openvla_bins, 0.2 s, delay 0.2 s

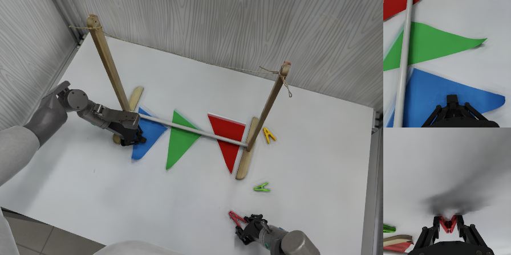R 150 282 838, -30 9 95, -71 65 -28, 29. L -157 43 946, 67 45 59, -27 89 -38, 0. Camera 897, 0 -40 -92

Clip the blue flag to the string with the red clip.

128 128 129 128 128 128 38 126 136 125 128 128 129 0
